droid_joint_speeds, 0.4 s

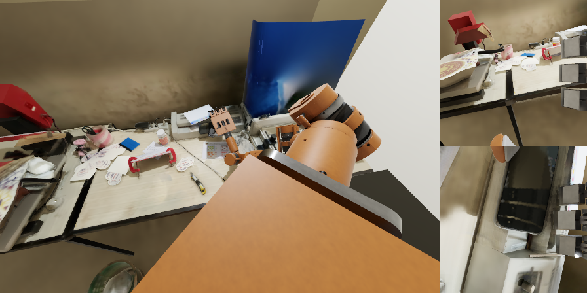R joints 118 -55 -144 -60 -84 70 126, 582 -623 83, 30 -16 -94, -16 96 -21, 72, tips -131 -43 140, -181 -132 128, -150 -155 125, -129 -184 115. L joints -93 -42 -107 86 -116 -123 -20, 431 435 221, 93 2 -38, 14 -95 29, 87, tips -133 49 137, -180 148 125, -155 177 124, -127 200 113. Torso joints 599. Base. Head -52 48. Camera 66 -48 783, 41 -51 -76, -78 -62 0

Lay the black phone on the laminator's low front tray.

[0.00, 0.00, 0.00, 0.01, 0.00, -0.01, 0.00, 0.33, 0.001, -0.002, -0.002, 0.007, 0.004, 0.006, -0.016, -0.014, 0.003, -0.007, -0.006, -0.001, 0.00, 0.00, 0.00, 0.00, 0.00, 0.00, 0.00, 0.28, 0.000, 0.000, 0.000, 0.000, 0.000, 0.000, 0.000, 0.000, 0.000, 0.000, 0.000, 0.000, 0.000, 0.000, 0.000, 0.000, 0.00, 0.00]
